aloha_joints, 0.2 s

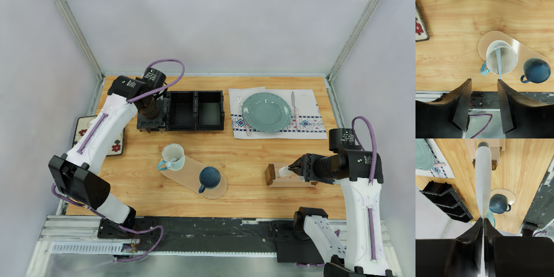R joints -5 47 62 -86 -12 95, 146 -246 226, 33 18 -93, -94 16 -31, 0. L joints -23 89 96 -77 -8 -22, 281 197 237, 34 0 -94, 1 -100 0, 40. Camera -172 10 947, 51 2 -86, 2 -100 -1
[-0.407, 1.554, 1.669, -1.350, -0.144, -0.385, 0.48, -0.080, 0.825, 1.089, -1.494, -0.216, 1.660, 0.01]

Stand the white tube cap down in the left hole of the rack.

[-0.407, 1.554, 1.669, -1.350, -0.144, -0.385, 0.47, -0.077, 0.851, 1.118, -1.505, -0.207, 1.670, 0.00]
